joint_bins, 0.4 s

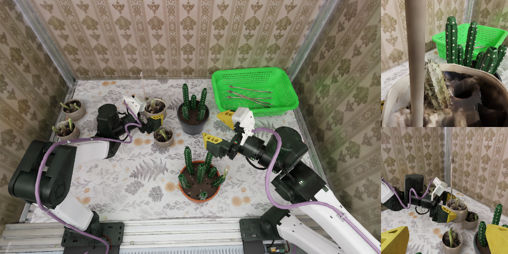R joints 34 41 43 -4 -19 -1, 214 -91 359, 60 80 -5, 80 -60 0, 69. L joints -14 97 41 47 37 3, 406 102 181, 62 -77 -14, -77 -63 6, 83. Camera -91 -12 840, 54 -3 -84, -3 -100 2

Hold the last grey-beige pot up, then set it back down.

128 128 128 128 128 128 193 117 125 128 121 156 133 199
